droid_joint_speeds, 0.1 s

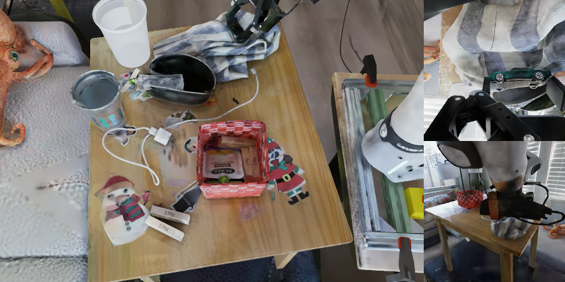R joints -15 -22 -22 -152 54 139 -108, 429 -184 75, 61 34 -72, -52 86 -3, 69. Camera 452 415 660, 3 -45 -89, -100 -5 -1

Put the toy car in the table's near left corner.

[-0.04, -0.05, 0.31, 0.29, -0.66, -0.44, 0.40, 0.68]
